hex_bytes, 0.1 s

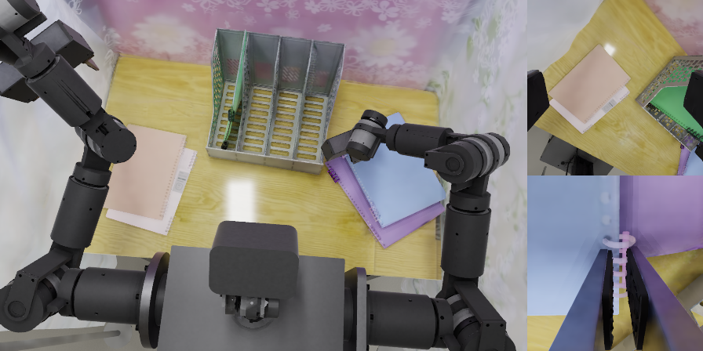R 237 1217 455, -5 99 13, -92 0 -39, 7. L -379 809 458, 5 95 30, 81 -22 55, 86. Camera 1239, 1 95 30, 100 -1 0

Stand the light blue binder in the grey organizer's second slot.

7CF7FE7068007F1803FFF800800800800800800000
